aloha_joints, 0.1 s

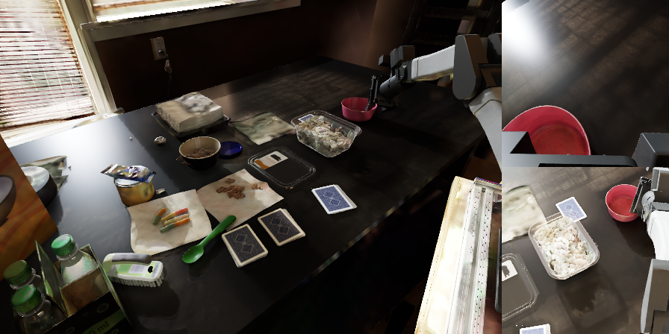R joints -54 150 123 -12 -6 11, 513 404 25, 56 53 -63, 54 -81 -21, 37. Camera -493 193 480, 65 49 -59, 58 -81 -4
[-0.943, 2.620, 2.143, -0.212, -0.104, 0.188, 0.49]

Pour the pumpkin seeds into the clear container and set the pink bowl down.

[-0.942, 2.385, 1.961, -0.208, -0.101, 0.187, 0.90]
